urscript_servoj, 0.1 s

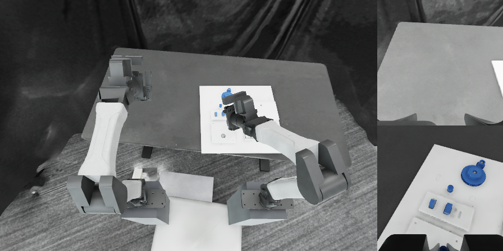R joints 23 81 41 -5 0 0, 316 -118 56, 65 26 -72, 38 -93 0, 9. L joints 0 73 72 -41 0 1, 342 248 229, 75 -1 -66, -2 -100 -1, 74. Camera -131 50 871, 47 1 -88, 1 -100 -1
servoj([0.3962, 1.4153, 0.7093, -0.0959, 0.0053, 0.0060]) # right
rq_move(225) # right
servoj([-0.0061, 1.2741, 1.2627, -0.7103, 0.0084, 0.0170]) # left
rq_move(0) # left

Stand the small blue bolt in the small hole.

servoj([0.3963, 1.4160, 0.7031, -0.0981, 0.0084, 0.0017]) # right
rq_move(255) # right
